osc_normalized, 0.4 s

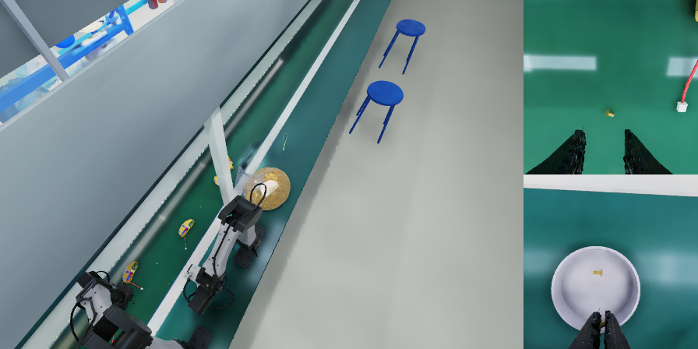R 81 -9 40, 35 -2 -93, 1 -100 2, 6. L 322 188 38, 0 1 -100, 0 -100 -1, 27. Camera -203 64 1147, 24 -49 -84, -90 -44 0

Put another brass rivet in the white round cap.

[0.002, 0.001, -0.001, 0.005, 0.001, -0.001, 1.00, 0.001, 0.002, 0.003, 0.000, 0.000, 0.000, 0.41]
